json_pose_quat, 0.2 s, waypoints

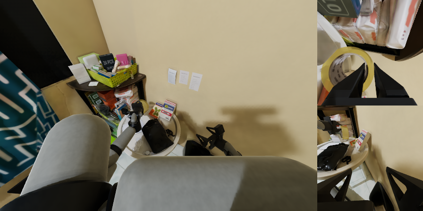R 378 -212 107, 80 51 -31, 54 -84 0, 89. L 610 209 131, 97 8 -21, 20 10 97, 22. Base. Camera 65 59 663, 70 0 -72, 0 -100 0
{"right": {"position": [0.378, -0.212, 0.107], "rotation": [0.165, -0.777, -0.225, -0.564], "gripper": 0.089}, "left": {"position": [0.610, 0.209, 0.131], "rotation": [0.443, 0.503, 0.593, 0.446], "gripper": 0.022}, "base": [0.000, 0.000, 0.000]}

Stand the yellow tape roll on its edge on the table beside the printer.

{"right": {"position": [0.378, -0.212, 0.106]}, "left": {"position": [0.613, 0.210, 0.128], "rotation": [0.448, 0.501, 0.587, 0.451], "gripper": 0.000}}
